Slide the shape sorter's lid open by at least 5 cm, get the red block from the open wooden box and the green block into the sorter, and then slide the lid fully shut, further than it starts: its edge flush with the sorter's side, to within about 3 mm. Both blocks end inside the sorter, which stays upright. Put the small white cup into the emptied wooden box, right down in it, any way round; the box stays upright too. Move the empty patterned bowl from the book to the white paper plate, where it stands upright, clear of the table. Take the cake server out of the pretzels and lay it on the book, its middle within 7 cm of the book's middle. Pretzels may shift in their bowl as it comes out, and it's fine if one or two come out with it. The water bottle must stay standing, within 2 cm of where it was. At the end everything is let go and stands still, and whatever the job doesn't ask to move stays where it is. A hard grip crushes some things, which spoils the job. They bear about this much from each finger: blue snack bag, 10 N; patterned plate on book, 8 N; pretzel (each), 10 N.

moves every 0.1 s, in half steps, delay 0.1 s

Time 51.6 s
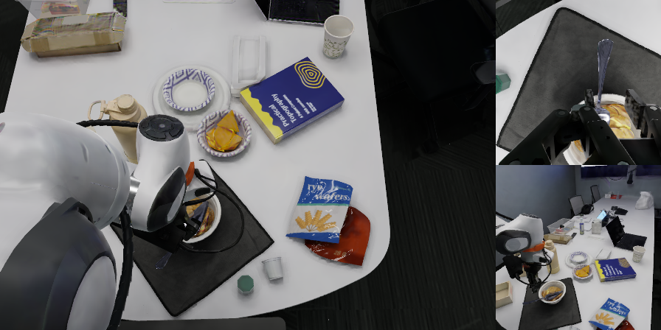C563 R457727322490597480410500543036e450570265

R504488533
R504488533
R503492526
R502496514
R500500504
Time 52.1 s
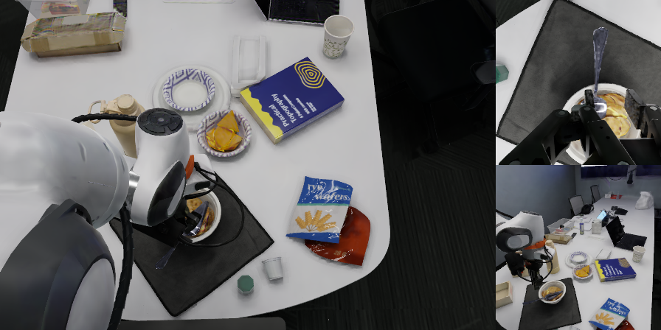C563 R457725326491598483410499543036e450569265

R501504498
R500504496
R500504496
R501504498
hold
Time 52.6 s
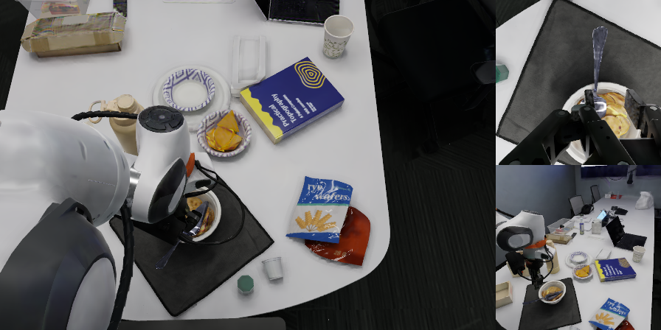C563 R457725326490598482410499544036e450569265

hold
hold
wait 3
R496526494
R495552488
R492578485
